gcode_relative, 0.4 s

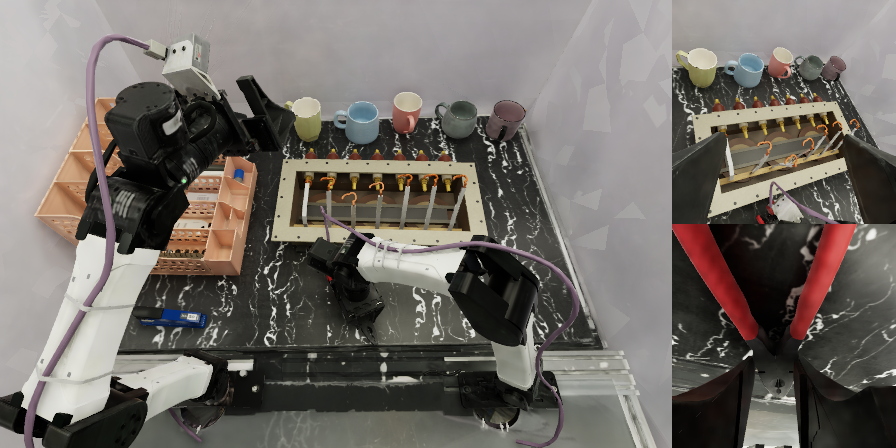R 147 -9 20, -3 -4 -100, 40 -91 2, 31. L 333 156 451, 90 -41 -14, -33 -86 38, 91. Camera -94 31 847, 51 2 -86, 1 -100 -2

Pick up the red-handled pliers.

T1 G91 G1 X2.9 Y-13.8 Z0.2 A0.1 B0.1 C16.8 S10.1
